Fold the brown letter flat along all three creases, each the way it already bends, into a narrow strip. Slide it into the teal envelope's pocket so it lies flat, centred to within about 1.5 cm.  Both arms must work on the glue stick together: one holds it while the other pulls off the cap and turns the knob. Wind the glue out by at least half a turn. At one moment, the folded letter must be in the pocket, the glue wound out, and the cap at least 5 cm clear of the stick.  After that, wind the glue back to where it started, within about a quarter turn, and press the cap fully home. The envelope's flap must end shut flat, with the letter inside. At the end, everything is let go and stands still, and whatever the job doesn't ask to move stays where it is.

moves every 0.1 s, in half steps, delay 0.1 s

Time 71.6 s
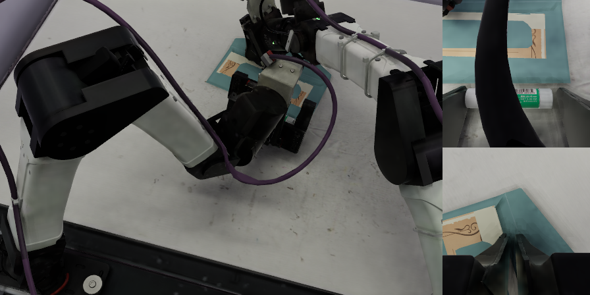C559 R514671413447561558572497569004 L528669376544538581588500453090

R504496500 L495510498
R505496502 L495510498
R505498502 L495512498
R505498502 L495510498
R505498502 L495510498
R505498502 L495512498
R505498502 L495510498
R505498502 L495510498
R505498497 L495510498
R508498493 L495512498
R509498488 L495510498
R509498483 L495510498
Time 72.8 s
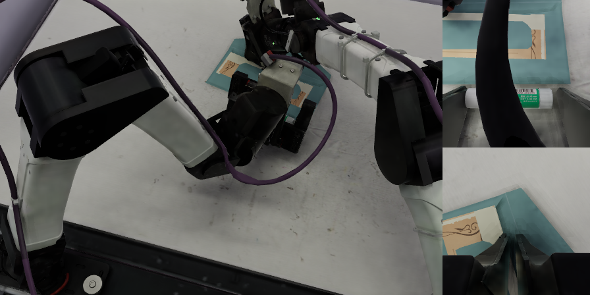C559 R514671412446561558572497569004 L528669376544538581588500453090

R512498480 L495510498
R512500477499500498500 L495512498
R515500473 L495510498
R515500473496498497500 L495512498
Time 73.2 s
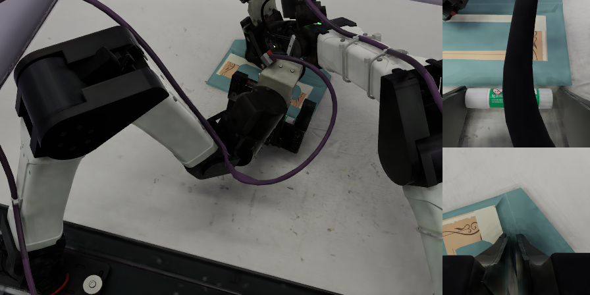C559 R514671411446559559572497569004 L528669376544538581588500453090

R514500476 L495510498
R513500481 L495510498
R512500484 L495512498
R512500484495500496500 L495510498
